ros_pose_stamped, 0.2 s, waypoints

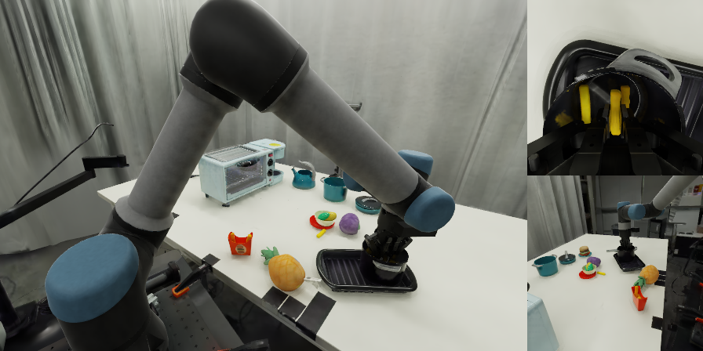R 600 -173 54, -9 5 -99, -87 48 10, 11. Camera 30 -385 509, 57 74 -36, 79 -62 -1
pose: {position: {x: 0.5996, y: -0.1726, z: 0.0544}, orientation: {x: 0.510, y: -0.859, z: -0.044, w: 0.026}}
gripper: {position: 0.0106}

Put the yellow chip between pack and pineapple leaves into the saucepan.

gripper: {position: 0.0242}
